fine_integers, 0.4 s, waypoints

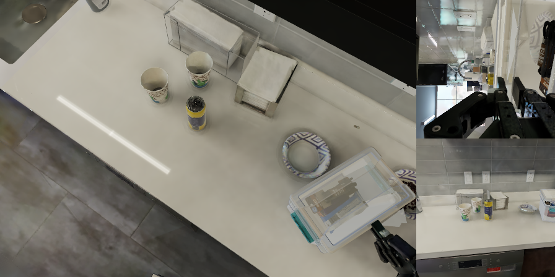R 484 -273 185, 64 77 -8, -5 -6 -100, 15. Camera 298 95 959, 31 11 -94, 35 -94 1
48424,-27260,18490,-15755,5668,-5323,1494

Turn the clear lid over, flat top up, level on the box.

48242,-27406,18286,-15812,5523,-5200,39
